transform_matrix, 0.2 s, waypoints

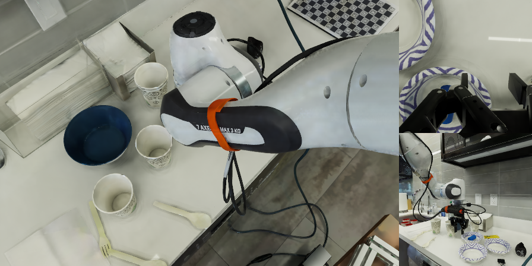R 568 17 75, -1 -1 -100, -18 98 -1, 51. Camera 277 239 759, 36 -28 -89, -62 -79 0
matrix: -0.984 -0.177 -0.015 0.568 -0.176 0.984 -0.011 0.017 0.016 -0.008 -1.000 0.075; gripper: 0.051

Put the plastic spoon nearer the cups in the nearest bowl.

matrix: -0.929 -0.369 -0.001 0.490 -0.369 0.929 -0.002 0.082 0.002 -0.002 -1.000 0.078; gripper: 0.050
